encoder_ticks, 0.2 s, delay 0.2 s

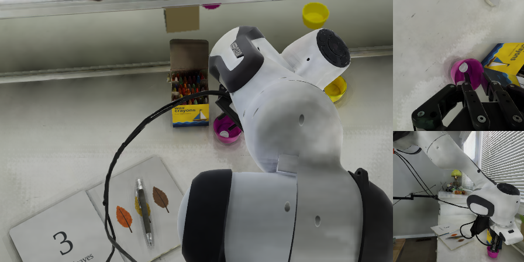R joints -19 31 3 -108 39 139 0, 645 -104 45, 21 40 -89, 66 62 43, 25. Camera 8 50 1149, 49 -7 -87, -14 -99 0
1836,2400,2083,820,2491,3624,2044,25

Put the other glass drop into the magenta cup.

1829,2278,2056,709,2403,3579,1965,44
